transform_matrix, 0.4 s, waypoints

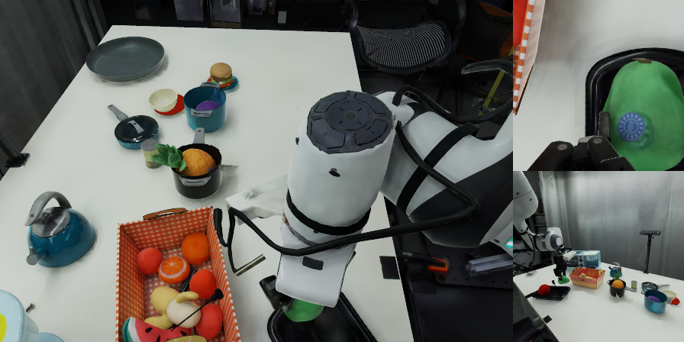R 434 263 132, 3 0 -100, -83 -56 -2, 53. Camera 481 507 668, 6 -68 -74, -100 -9 0
matrix: 0.557 -0.830 0.028 0.434 -0.830 -0.557 0.001 0.263 0.015 -0.024 -1.000 0.132; gripper: 0.053

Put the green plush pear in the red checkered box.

matrix: 0.574 -0.819 0.001 0.598 -0.819 -0.574 -0.001 0.214 0.001 0.000 -1.000 0.184; gripper: 0.014
